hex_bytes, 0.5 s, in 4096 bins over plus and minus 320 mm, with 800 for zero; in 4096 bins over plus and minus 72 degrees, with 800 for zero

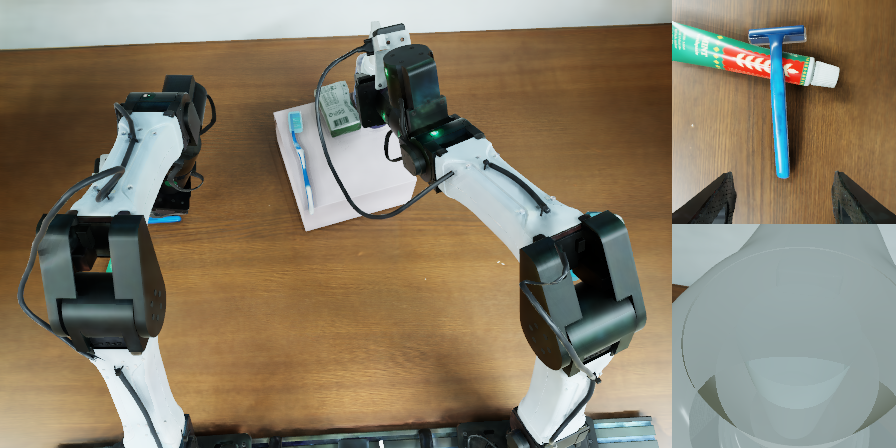R 61 722 521, -26 52 82, 95 1 30, 48. L -282 817 354, -41 91 -5, -11 1 99, 45. Camera 899, 0 93 36, 100 0 0

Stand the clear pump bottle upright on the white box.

81C8047DF8008208083E57E47F191B81E8027ED8E1
